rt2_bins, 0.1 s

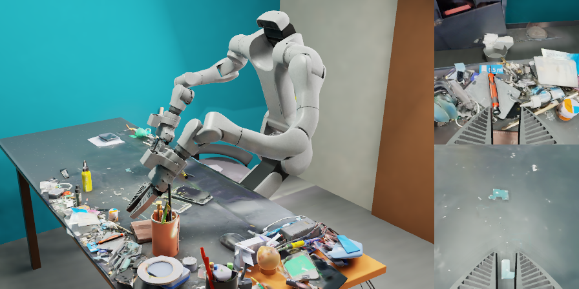R 206 -392 18, 50 -2 -86, -4 -100 1, 23. L 524 127 87, 67 -14 -72, -15 -99 5, 36. Base. Camera 1066 1444 830, -52 -78 -34, -83 55 0

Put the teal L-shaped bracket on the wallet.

0 128 128 128 128 128 128 218 128 128 128 128 128 128 179 128 128 128
